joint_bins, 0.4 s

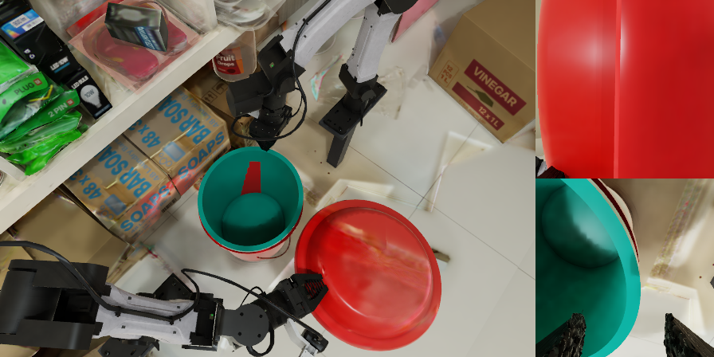R joints 67 88 49 -45 -5 53, 92 -122 359, -4 12 -99, 23 -97 -13, 51. L joints -143 78 16 50 -31 85, -226 89 473, -36 -91 -18, 7 16 -98, 42. Camera -217 237 1163, 27 -31 -91, -75 -66 0

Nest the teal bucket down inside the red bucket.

97 91 127 91 127 97 140 127 136 128 114 71 102 99
